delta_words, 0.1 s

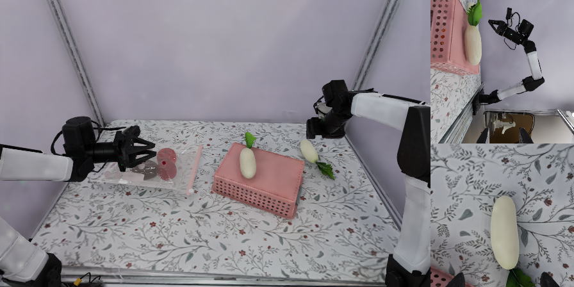R 369 537 676, 1 87 49, 100 -1 0, 65. L -186 443 499, 99 6 15, 6 -100 2, 26. Camera 668, -1 64 76, 100 1 0

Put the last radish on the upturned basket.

R right 3 down 13 away 17 tipaway 1 ccw 1 tipleft 1 open 1 L right 0 tipaway 0 open 1
